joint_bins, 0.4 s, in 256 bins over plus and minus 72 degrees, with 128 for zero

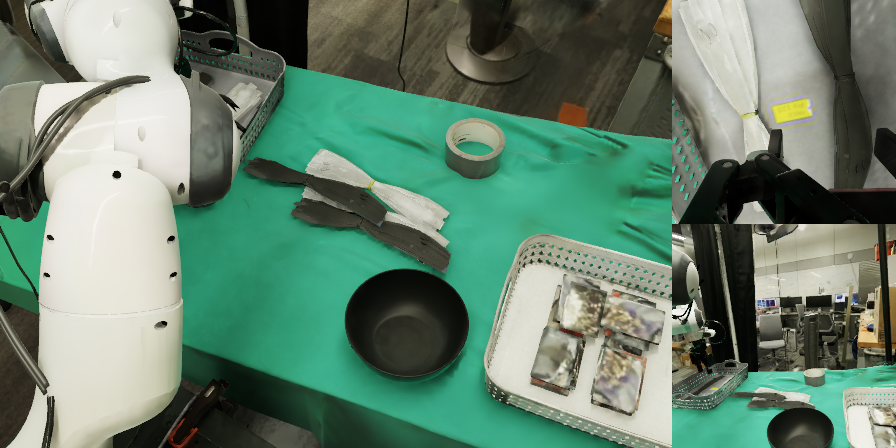R joints 31 49 19 -74 -21 121 54, 550 510 74, 6 -6 -100, 0 100 -6, 66. Camera 10 -227 961, 45 32 -83, 58 -82 0

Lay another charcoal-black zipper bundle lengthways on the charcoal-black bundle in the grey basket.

127 112 117 109 135 133 169 210
